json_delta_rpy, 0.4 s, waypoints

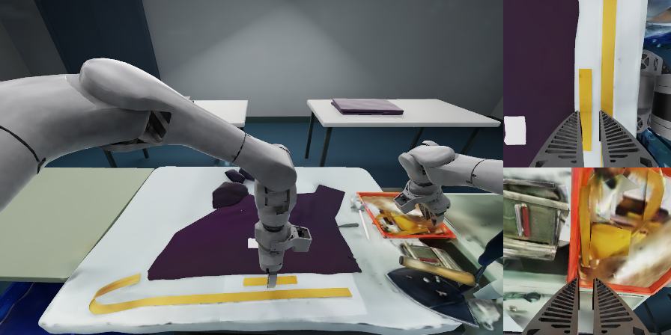R 578 -617 73, 9 -55 -83, 99 16 0, 24. L 384 -18 31, -1 0 -100, -100 -6 1, 33. Base. Camera 51 23 647, 84 2 -55, 2 -100 -1

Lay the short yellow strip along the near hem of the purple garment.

{"right": {"rotation": {"roll": 0.0, "pitch": 0.1, "yaw": 0.0}, "grip": 0.19}, "left": {"position": {"x": 1.1, "y": -2.8, "z": -11.0}, "rotation": {"roll": -0.5, "pitch": -0.6, "yaw": -0.9}, "grip": 0.28}}
